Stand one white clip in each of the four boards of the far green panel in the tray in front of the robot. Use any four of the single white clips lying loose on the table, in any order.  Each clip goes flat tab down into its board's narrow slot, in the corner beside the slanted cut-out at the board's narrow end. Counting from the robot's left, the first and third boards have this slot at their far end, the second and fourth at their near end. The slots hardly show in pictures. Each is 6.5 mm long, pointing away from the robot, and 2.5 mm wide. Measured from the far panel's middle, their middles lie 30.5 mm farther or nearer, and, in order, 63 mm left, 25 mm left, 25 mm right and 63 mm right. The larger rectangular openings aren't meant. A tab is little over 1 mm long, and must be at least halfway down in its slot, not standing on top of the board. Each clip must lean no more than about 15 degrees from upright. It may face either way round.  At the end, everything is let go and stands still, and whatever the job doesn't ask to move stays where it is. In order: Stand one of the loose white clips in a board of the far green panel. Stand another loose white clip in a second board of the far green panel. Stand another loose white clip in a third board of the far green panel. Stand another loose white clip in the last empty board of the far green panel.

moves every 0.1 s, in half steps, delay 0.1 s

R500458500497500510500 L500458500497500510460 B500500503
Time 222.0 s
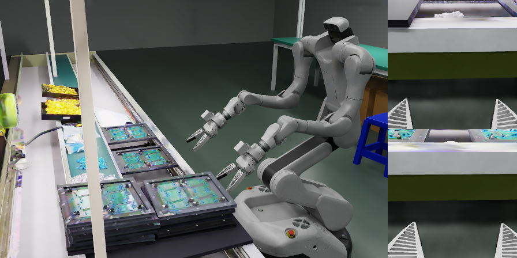C520 R498716774425563481473497596118e644659805 L533717661427564476470500595119e678658696 E500530

R498414499494500519500 L498414499494500519460
R500394500493500523500 L500394500493500523460
R504396501493500523500 L501396503493500523460
R503396503493500523500 L501396503493500523460
R501396503493500523500 L501394503492500525470
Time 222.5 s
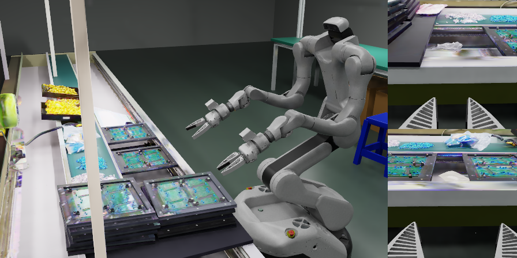C520 R498691774415547477473497596118e651660807 L532692661417548473469500595027e685660698 E500530

R501394503492500525500 L501394503492500525486
R501394504492500525500 L502396501493500523495
R503440505494502513500 L502438501494500513500
R501482504 L501478503
hold
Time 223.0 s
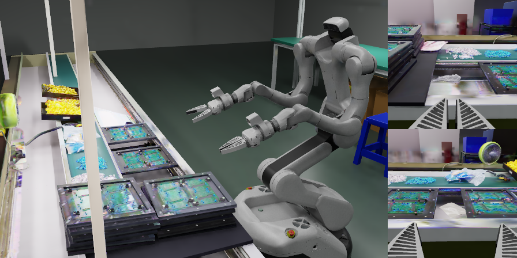C520 R498672773409533475473498596118e656660809 L532674661411534471469500595011e690660700 E500530

R501502504
R501502504
R501502504
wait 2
L491492508501504503500e496498494
L463470536501512504500e478496478
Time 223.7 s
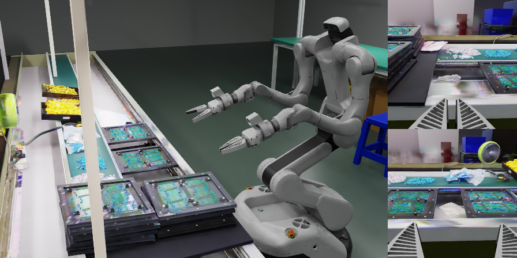C520 R498673774409533476474498596118e656660809 L532673661410534471470501595011e688659698 E500530

L427440575500522506500e451488457
L404412610499532508500e428478437
L398394629495540509500e412464419
L402392643489546507500e400446405
L418400644485548501500e395426397
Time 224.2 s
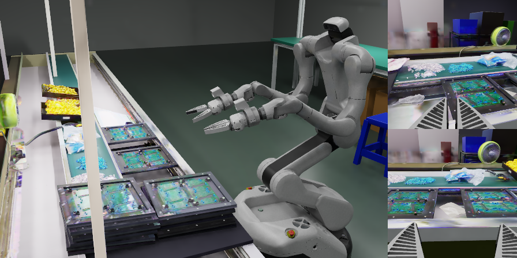C520 R498673774409533476474498596118e656660809 L511654693404528500500501600011e673652684 E500530

L439418625478546495500e393404394
L461442595474542490500e401384395
L480466548472536483500e415366397
L497482497469526478500e434354405
L507488446468516475500e454348416
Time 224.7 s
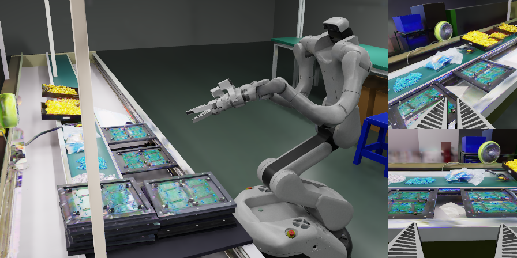C520 R498673774409533476474498596118e656660809 L505646718414543528537516591011e653626661 E500530

L518490405471506474500e475348427
L527484376477498474500e495356437
L531474363482492477500e510370451
L534468368485490481500e519390462
L535468385490488484500e522410471
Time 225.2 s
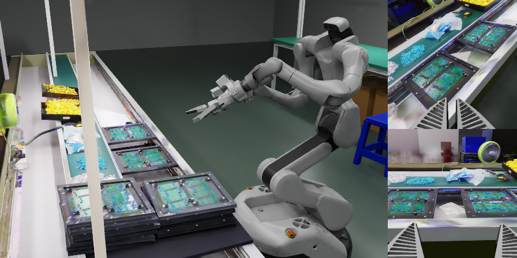C520 R498673774409533476474498596118e656660809 L513647693428566518543523587011e649596647 E500530

L530470413495490488500e521434481
L516476442497492495500e514460490
L507486477e506482496
L502496494
hold
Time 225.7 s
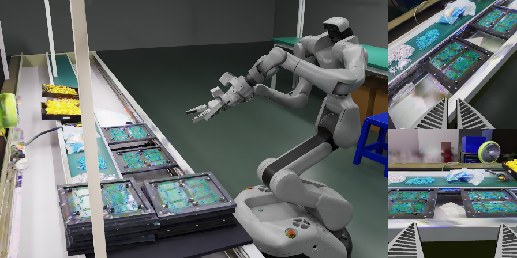C520 R498673774409533476474498596118e656660809 L517643681430571513539523589011e652585643 E500530

hold
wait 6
B504502495
B509505491
B513507488
B517509487
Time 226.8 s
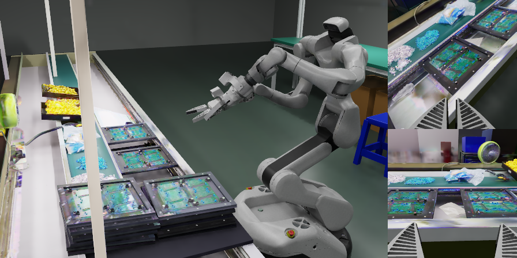C520 R497673774409533476474498597118e655660808 L516643682430570514540522589011e650585642 E500530

B519510486
B519510485
B519510485
B519510485
B519510485
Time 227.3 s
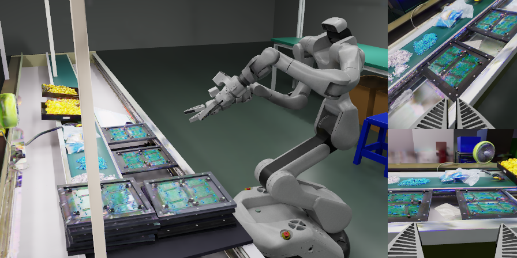C520 R494673776408533480478498598118e653660803 L509643683431570516544522587011e642585638 E500530

B520510486
B520511486
B520511486
B520511485
B519511485
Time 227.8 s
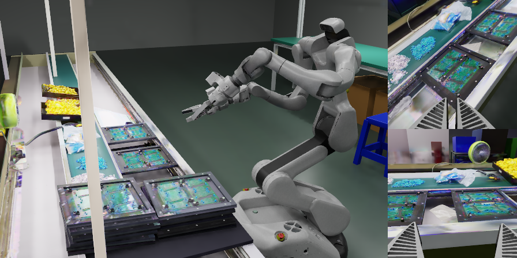C520 R490673777407533483482498598118e650660799 L501643683432570519547522586011e633585634 E500530

B519510485
B519510486
B519510486
B519510486
B519511485
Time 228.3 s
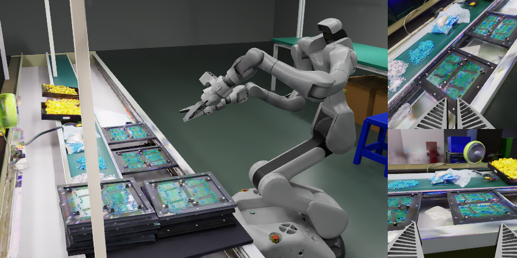C520 R486673778407533487485498599118e647660794 L494643684432570521550522584011e624585630 E500530

B519511485
B520511485
B520511486
B520510486
B520510486
